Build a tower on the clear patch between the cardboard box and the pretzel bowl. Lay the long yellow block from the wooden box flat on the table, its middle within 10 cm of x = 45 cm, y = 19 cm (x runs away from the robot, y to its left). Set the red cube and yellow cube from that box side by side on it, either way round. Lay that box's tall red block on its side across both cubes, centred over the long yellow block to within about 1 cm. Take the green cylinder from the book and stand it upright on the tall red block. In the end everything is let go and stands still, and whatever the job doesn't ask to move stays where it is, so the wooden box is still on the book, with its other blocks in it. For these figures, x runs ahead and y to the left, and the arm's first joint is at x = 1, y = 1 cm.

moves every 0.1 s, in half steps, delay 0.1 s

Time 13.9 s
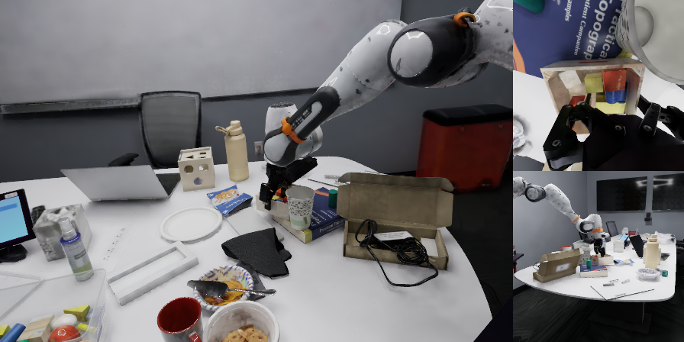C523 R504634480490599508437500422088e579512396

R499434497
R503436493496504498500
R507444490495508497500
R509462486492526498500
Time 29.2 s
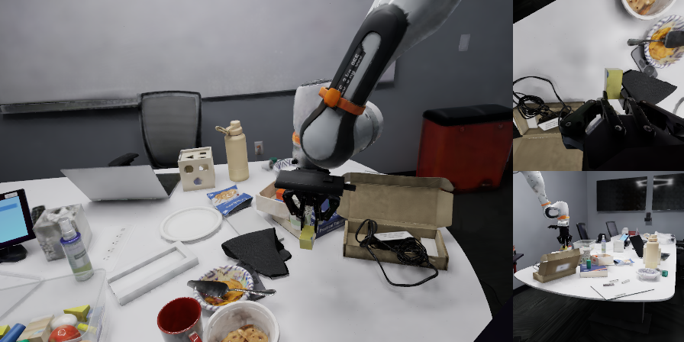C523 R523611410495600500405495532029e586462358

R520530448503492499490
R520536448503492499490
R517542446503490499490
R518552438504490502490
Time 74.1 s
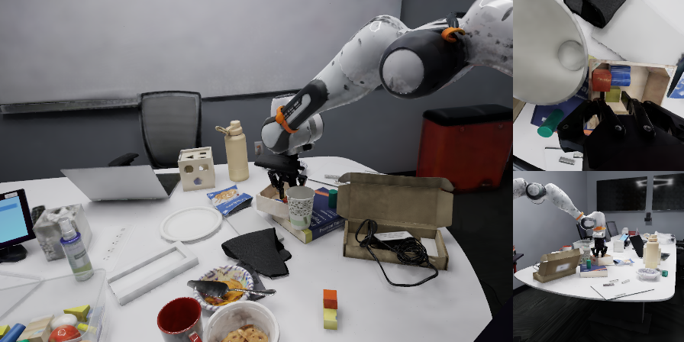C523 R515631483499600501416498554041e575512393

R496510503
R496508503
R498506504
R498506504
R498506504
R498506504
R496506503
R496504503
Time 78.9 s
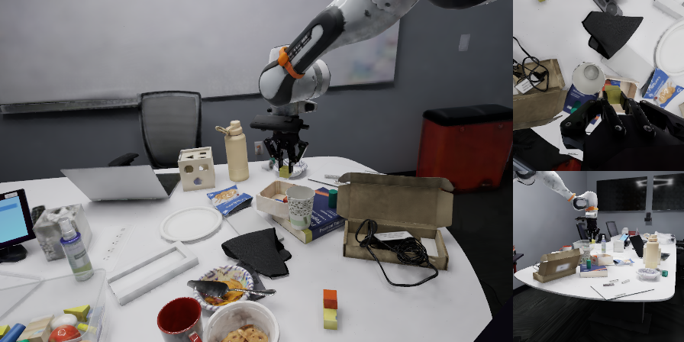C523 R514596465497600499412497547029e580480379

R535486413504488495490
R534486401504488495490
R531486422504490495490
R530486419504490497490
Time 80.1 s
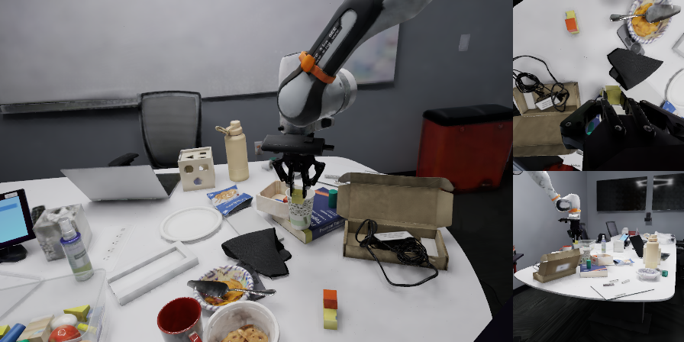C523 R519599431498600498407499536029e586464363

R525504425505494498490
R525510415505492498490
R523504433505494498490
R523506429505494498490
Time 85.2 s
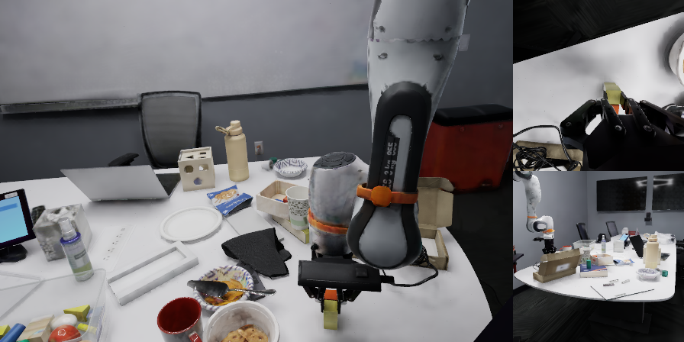C523 R528637373500600500402500518029e570472354

R499506502
R499504502
hold
hold
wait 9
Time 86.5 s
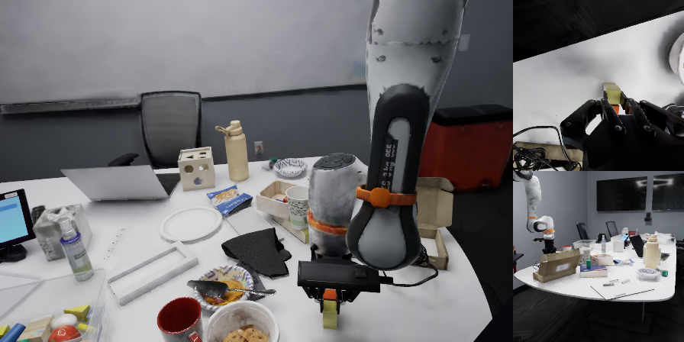C523 R528638374500600501402500518029e570473354

hold
hold
hold
hold
hold
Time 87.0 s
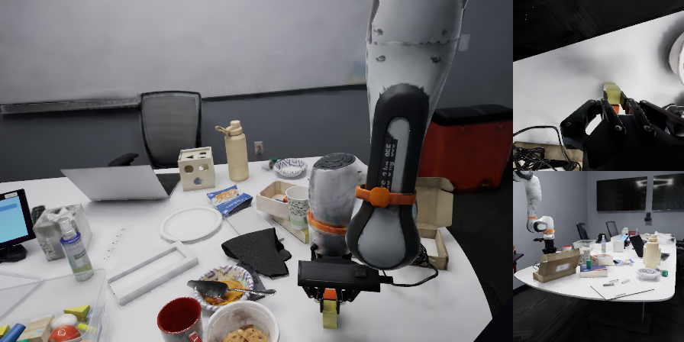C523 R528638374500600500402500518029e570473354

R503502499500500500522
R503500499500500500522
R503500499500500500522
R500496500500500500514
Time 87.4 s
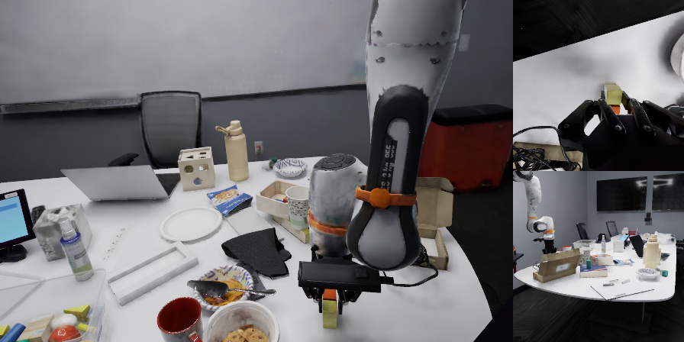C523 R529639374500600500402500518042e570473355

R496472498
R494450499
R494422508500492500500
R497398516500484500500
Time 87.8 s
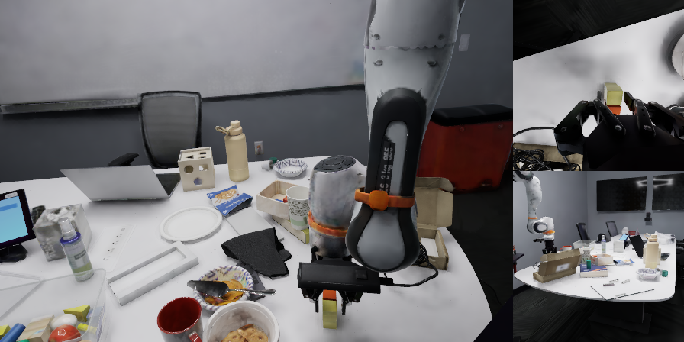C523 R528638375500600500401499517051e570473355

R500382551499472497500
R502376583497464496500
R505392597497464496500
R503412597497466496500
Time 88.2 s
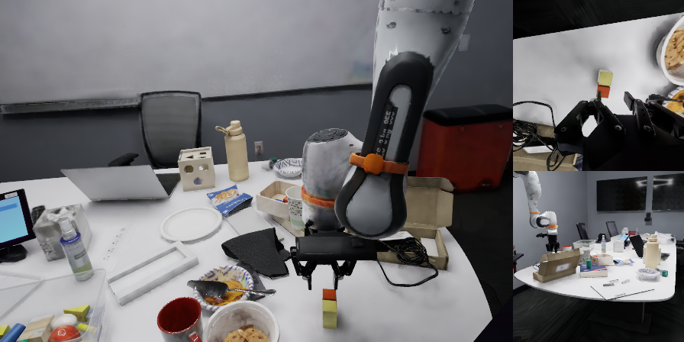C523 R525627383499600500400499503051e578466356

R501434587498468495500
R499454553498476495500
R494460550498478495485
R492460554497476496485
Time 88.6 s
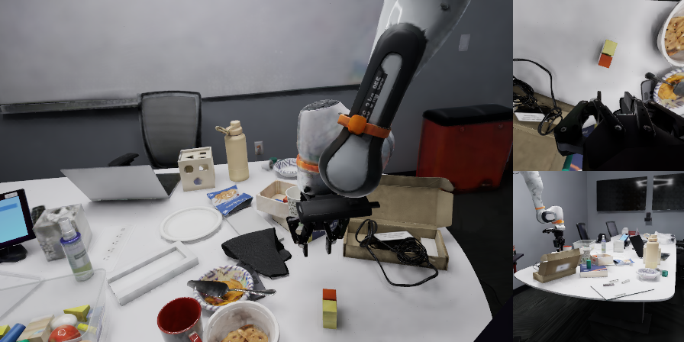C523 R525619399499600501401499489050e585463360

R491458566495472496488
R493464556495478496500
R493466561496478494500
R488468563498476495500
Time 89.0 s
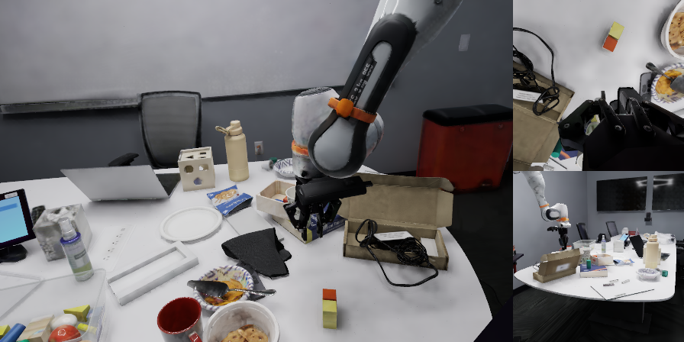C523 R524614409499600500403499477036e587464363

R484466570497474496500
R488472554495480496500
R488472558495478496500
R485472564495476496500
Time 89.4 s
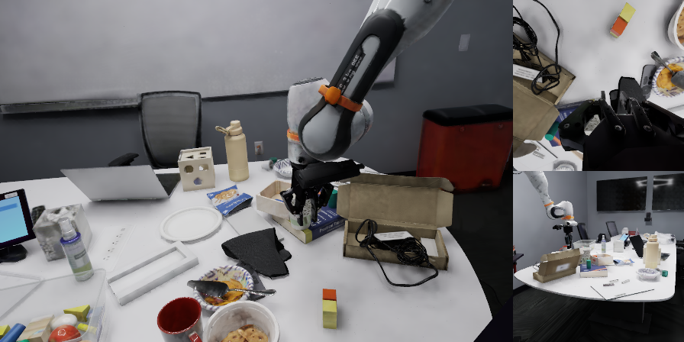C523 R523611421499600500406499466036e588465367

R481468573495472496500
R484472557495478496500
R482474560495478496500
R481476564495476496500
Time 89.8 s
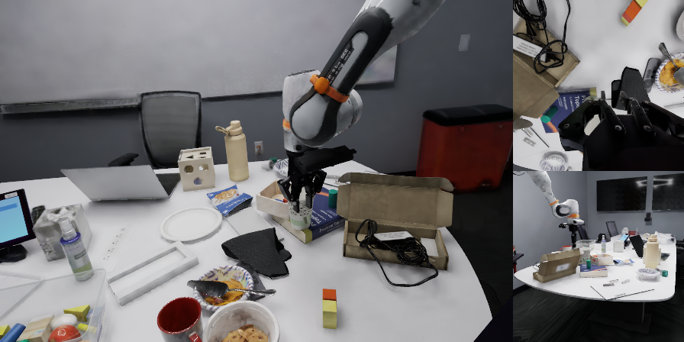C523 R521608432499600500411499455036e588468371

R478474574497472496500
R481476559497478496500
R479478563497478496500
R475480566495476496500
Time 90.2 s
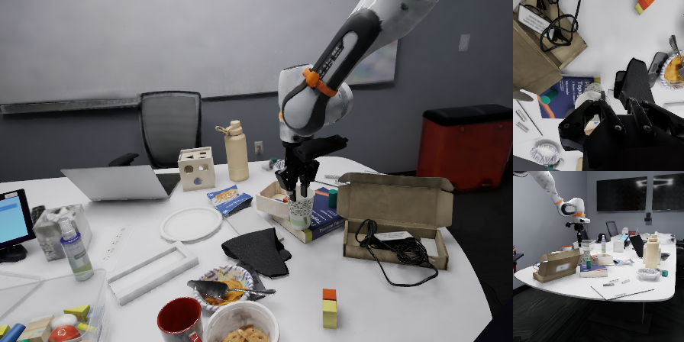C523 R520606444500600500417500444036e588472376

R471478575495472496500
R473480560495478496500
R472484564495478496500
R470488568495476496500
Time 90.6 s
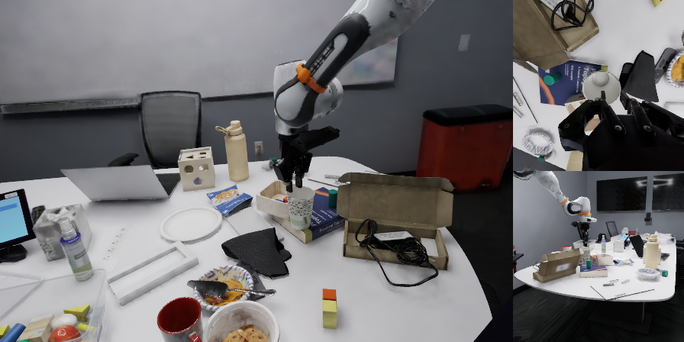C523 R518605455500600500424500435036e587477382

R466488577497472496500
R467488564497478496500
R466494566496476498500
R465500570495474497500
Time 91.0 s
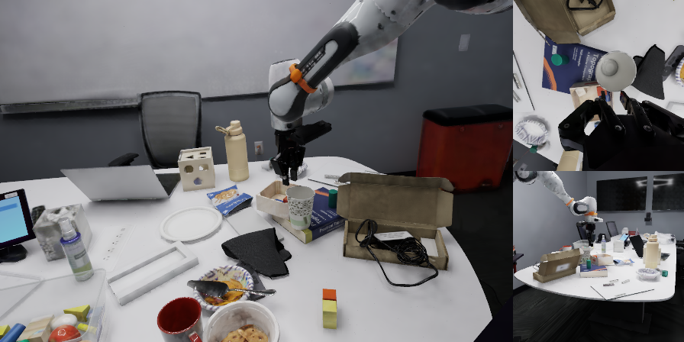C523 R516605466501600500432501426036e585485387

R465502570496474498500
R471514552497480496500
R474526532497486496500
R479528508497492496500
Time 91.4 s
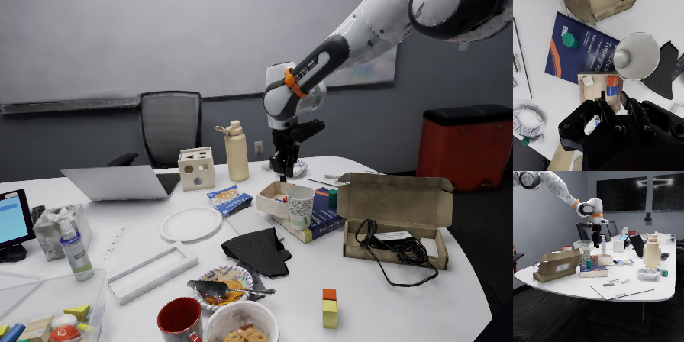C523 R515609477502600499441500420036e584495392

R481524493496494498500
R485516484
R486510482
R486508482
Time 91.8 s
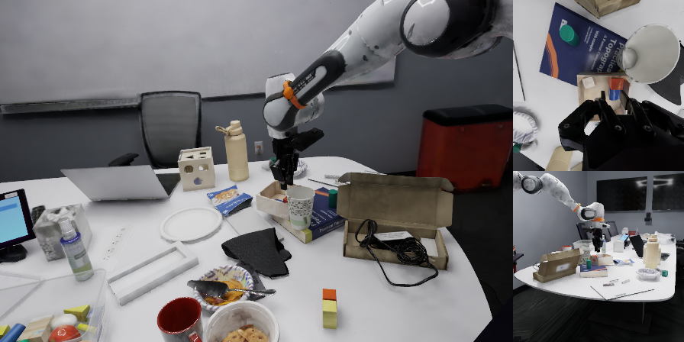C523 R515616477503600498442500418036e583501395

R486508482
R485502484
R486500482
R488498483
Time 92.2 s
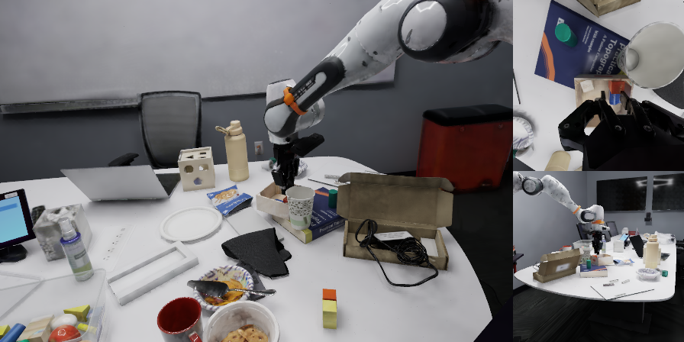C523 R515620477503600497442499418036e582502395

R489498481
R489496481
R492490479
R494486475
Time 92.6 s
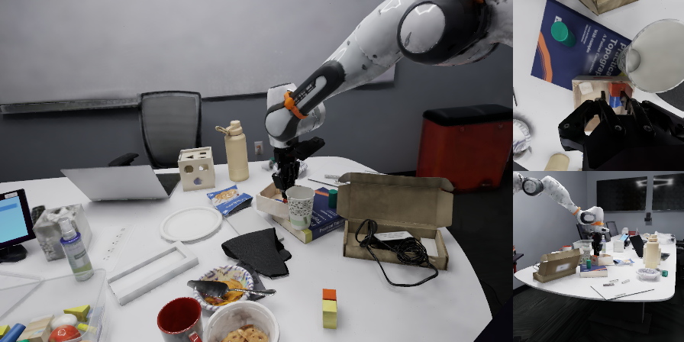C523 R515622476502600497442499418036e582503396

R496484476
R497484474
R497484474
R497484474
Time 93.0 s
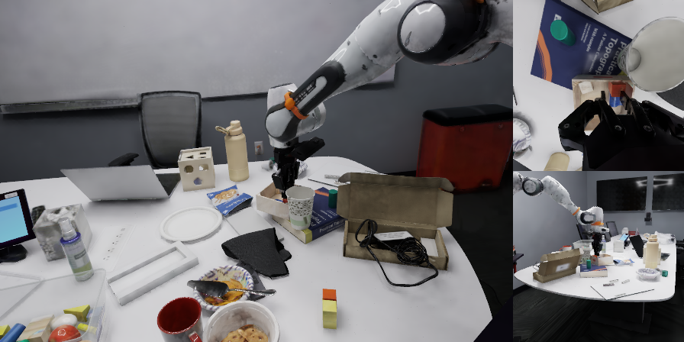C523 R515622476502600498442499418036e582503395

R497484474
R498486477
R498486481
R498486490
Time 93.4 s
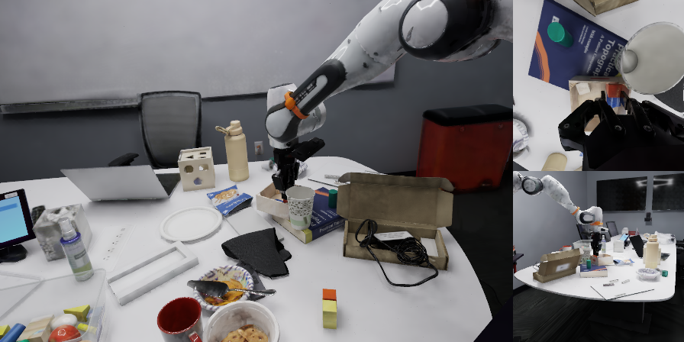C523 R515622474502600497443499418036e582501395

R499490497
R499494502
hold
R500502504
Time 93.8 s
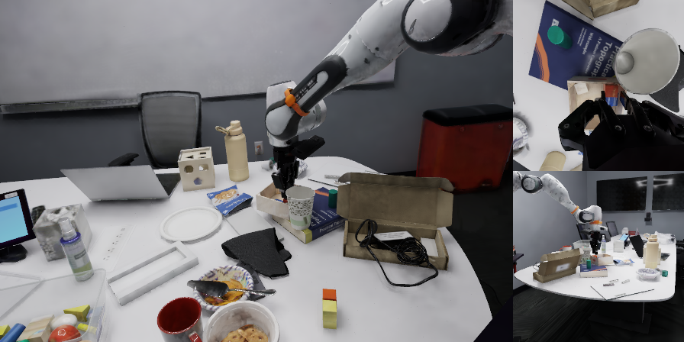C523 R515620473502600497444499417036e583499394

R500504504
R500504504
R500504504
R500504504
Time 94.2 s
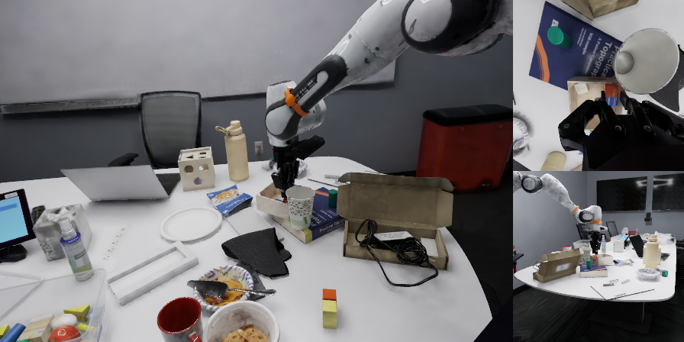C523 R515620473502600497443499418036e583499394

R500504504
R498502504
R498502504
R496502503
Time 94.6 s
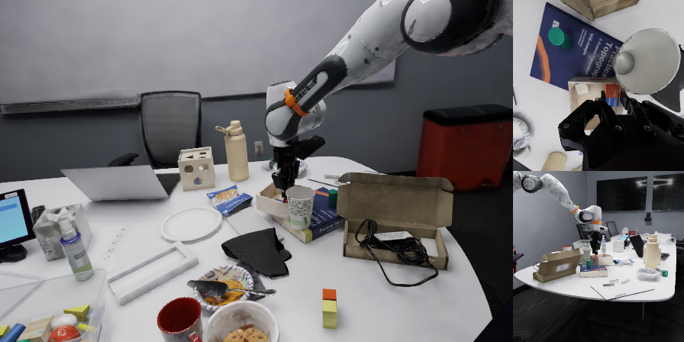C523 R515620473503600498443500418036e582499394

R492508507
R490512513
R490512513
R490516511
R492518507
R496518505
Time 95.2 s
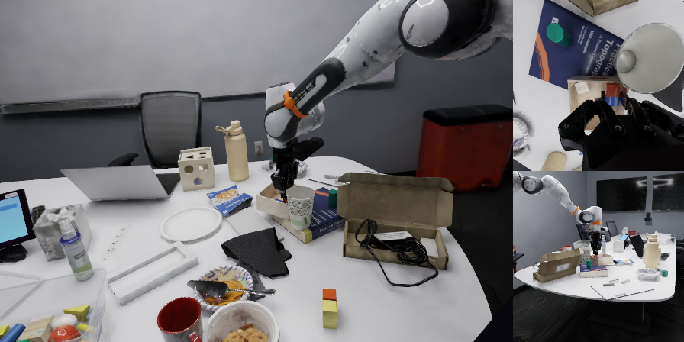C523 R514622474503600498443500418036e582501394

R496518505
R499514502
R500512500
R499508502
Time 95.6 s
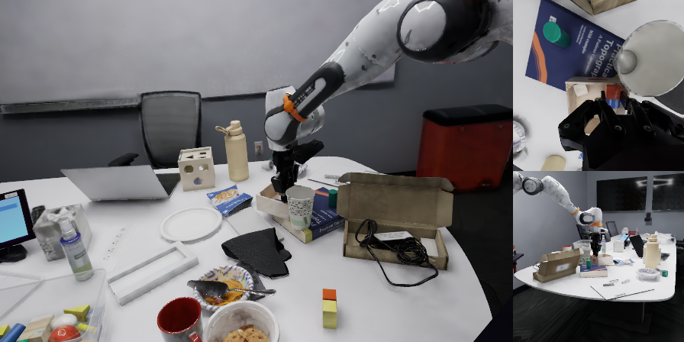C523 R515624473503600497443500418036e581502395

R499506502
R499504502
R499504502
R499504502
R499504502
hold
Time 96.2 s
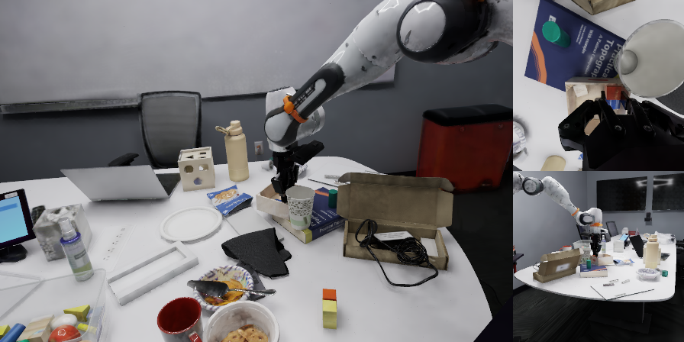C523 R515624473503600498443500418036e581503395

hold
hold
hold
hold
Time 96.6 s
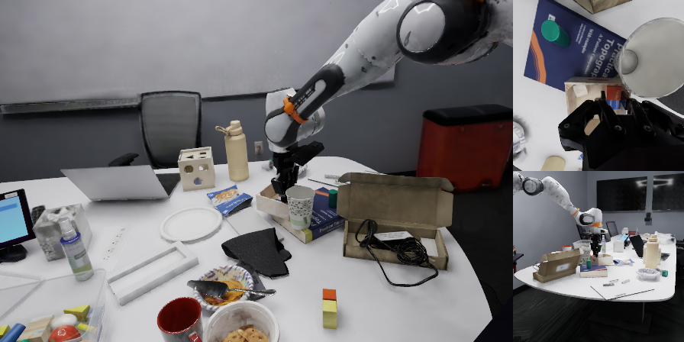C523 R515625473503600498443500418036e581503395

hold
R500498500500500500464
R500498500500500500464
R500498500500500500467
R500498500500500500472
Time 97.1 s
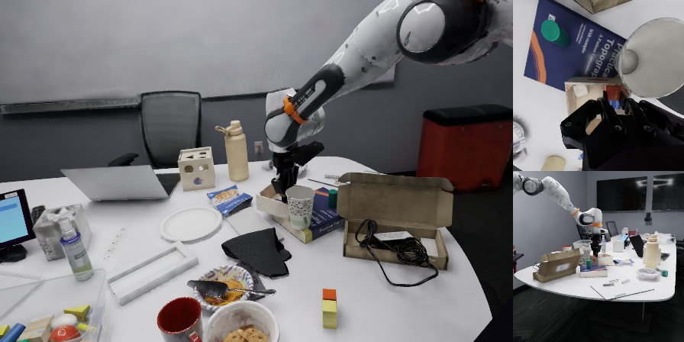C523 R515625473503600498443500418029e581503395

R500498500500500500472
R500498500500500500472
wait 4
R503484495
R507468490
R506458492
R507450490
R508450488
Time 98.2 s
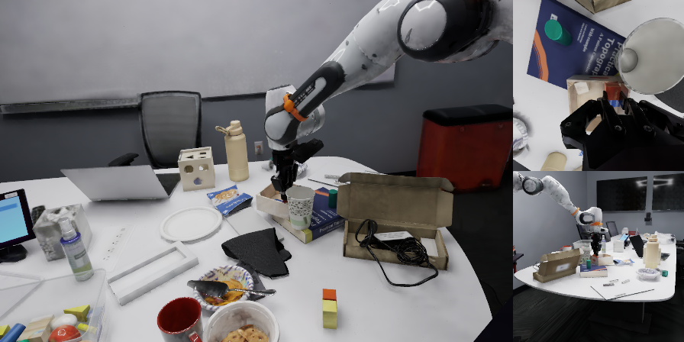C523 R514622474502600499443500418029e582502394

R509452486
R508450488
R508446488495502497490
R507416490495502497490
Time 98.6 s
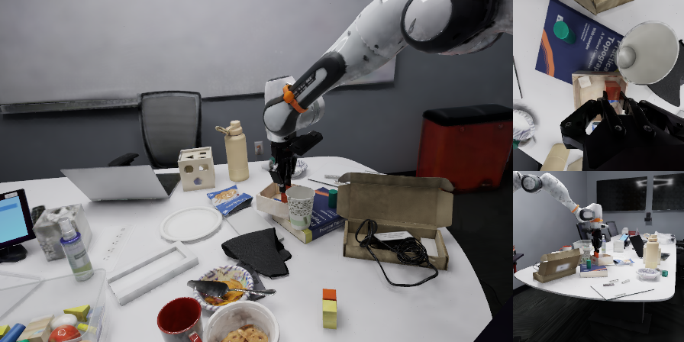C523 R513616476501600501443501418029e582498393

R507388490495502497490
R508376484490494493490
R508374479486486487490
R508394455481472480490
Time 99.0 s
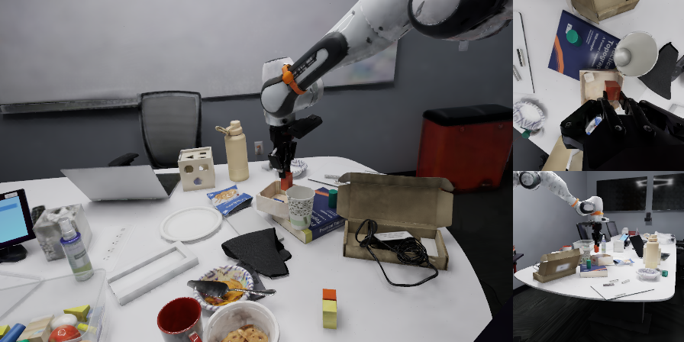C523 R514602477504600501443502418029e583493391

R508418437479462474490
R508450418481456471490
R509472407482452469490
R514486400482452467490
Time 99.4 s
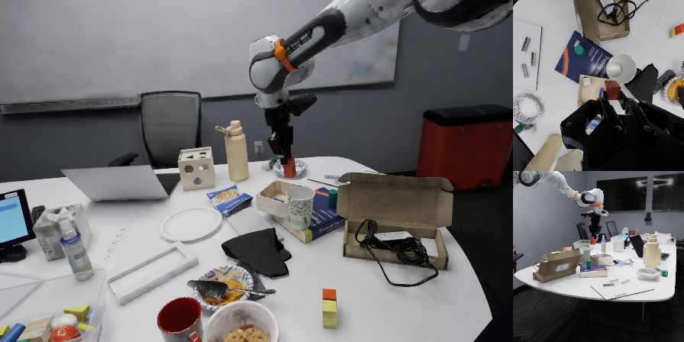C523 R515590469516599495457503410029e582489388

R518490398483452465490
R523492396483452465490
R528490394486452464490
R531490393489452464490
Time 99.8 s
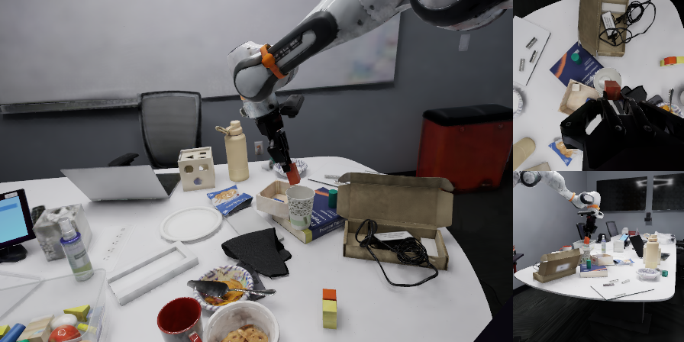C523 R515590456534594495478503402029e577488383

R534490392490452464490
R534492392491452463490
R536494393494452462490
R535500395496452463490
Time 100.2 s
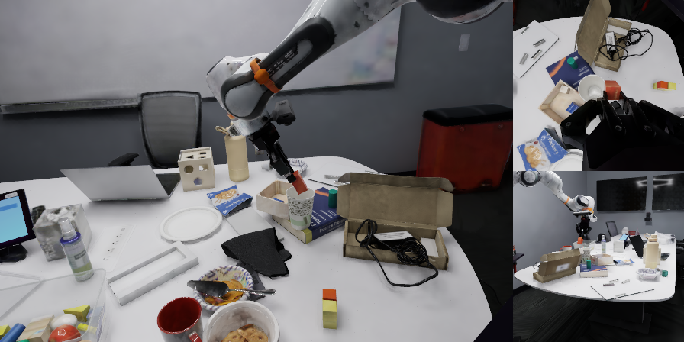C523 R517592443551586504501504400029e573486377

R536502396497452461490
R537506398498454462490
R537508400501454461490
R535510404505454462490
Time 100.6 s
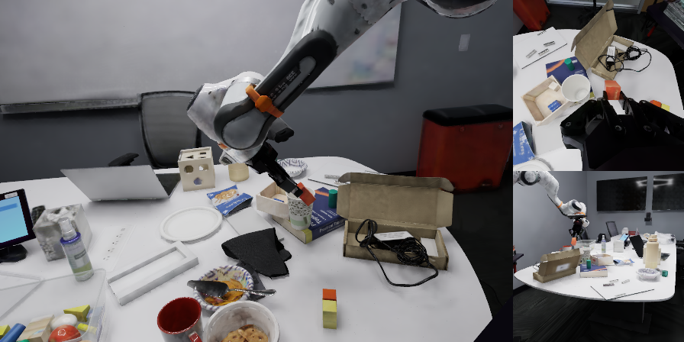C523 R519595429563575518524503403029e569483369

R534510405506454463490
R533512407510456465490
R532514409512458466490
R533516412516458466490
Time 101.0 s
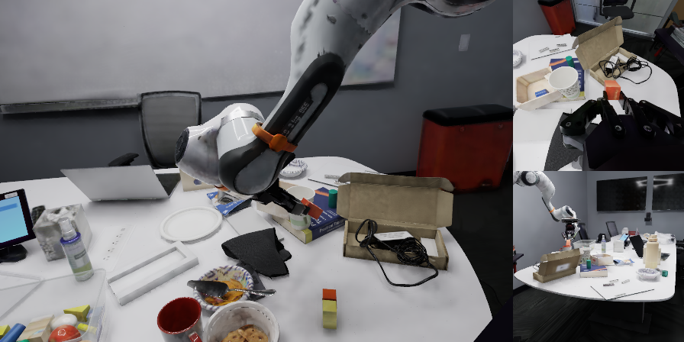C523 R521600416568563538547502412029e564483362

R531518413518458467490
R528522414522460468490
R525526415524460469490
R524530416525460472490
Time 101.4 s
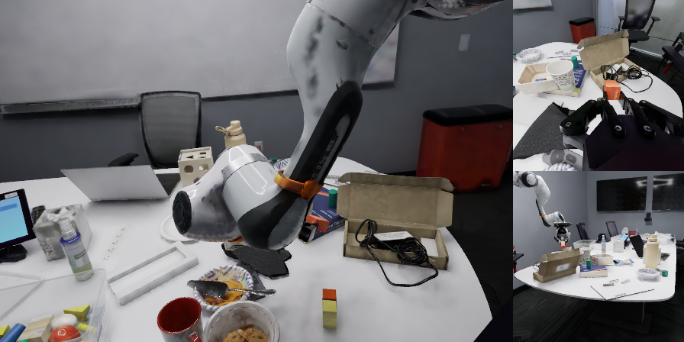C523 R524604403566548558566501425029e560484353

R523532418526460473490
R521530419528460474490
R521530419530460474490
R518532420531460477490
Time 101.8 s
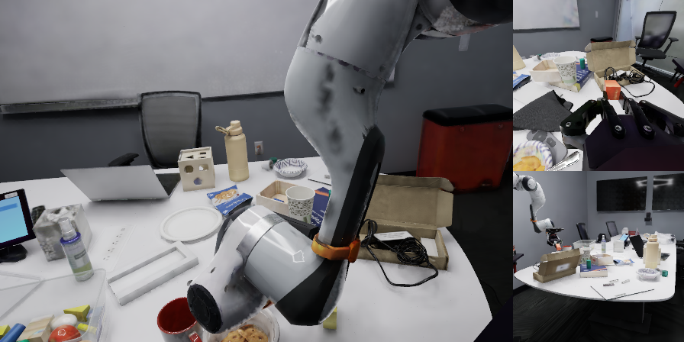C523 R526610391555532577581501441029e554489343

R517536422533458478490
R515544427534458481490
R512546437535462483490
R512536457528472487490
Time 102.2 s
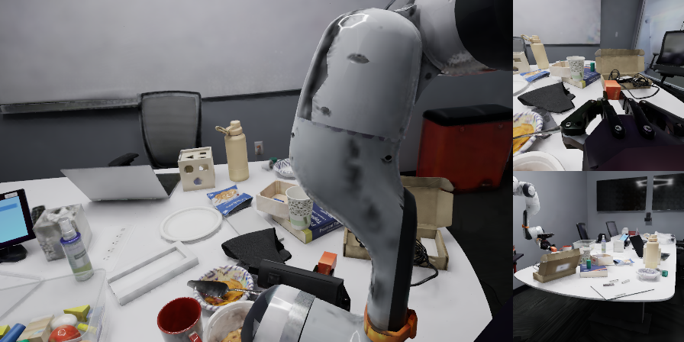C523 R527617379538515591592501461029e549498332

R508534475525478490490
R502532487524482491490
R498530495523484493490
R498528495520486494490
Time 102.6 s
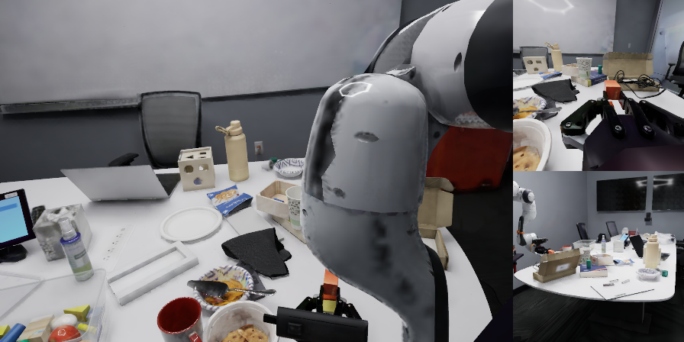C523 R528623374525504597597501475029e546508325

R499520493516490494490
R501516494513494495490
R500512496511498496490
R499510497510500498490
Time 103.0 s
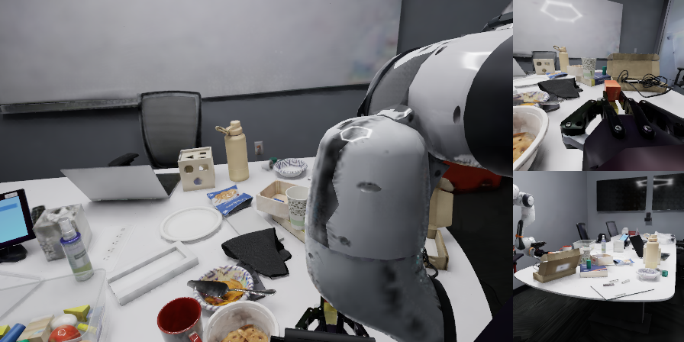C523 R528628373518499598598500482029e545514322

R501510498508500497490
R501512498508500497490
R504510497508500497490
R504504497508502497490
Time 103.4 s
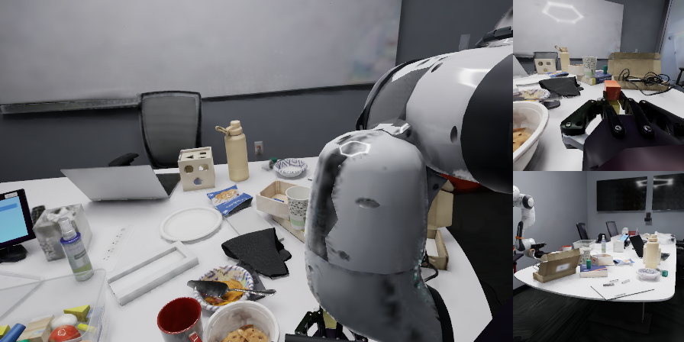C523 R528630374517498598598501483029e545517321

R504500497508502497490
R502496496506502496490
R504494497506502496490
R504492495506502496490
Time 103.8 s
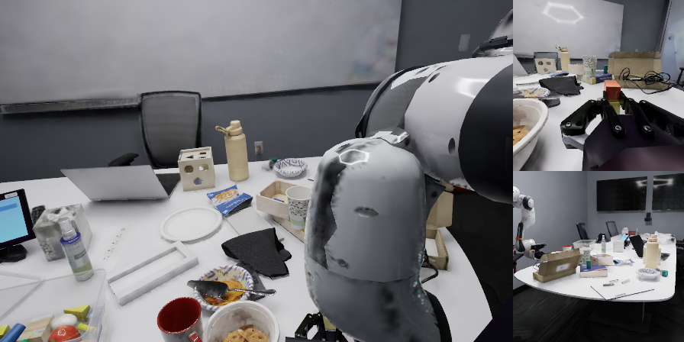C523 R528631374517497598598501483029e544519321

R504494495506502496490
R504498495
R504500497
R505500498
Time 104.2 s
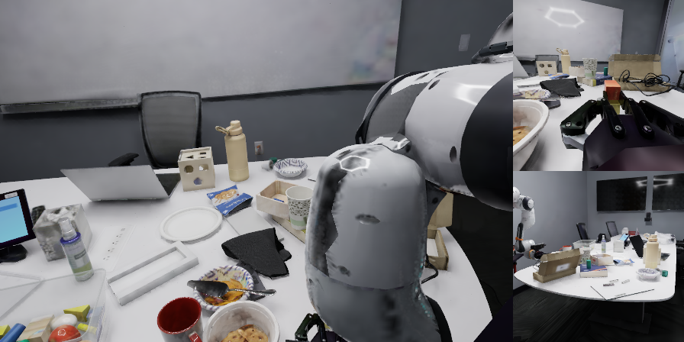C523 R528631373517494598599501483029e544520320

R504498500
R504498500
hold
hold
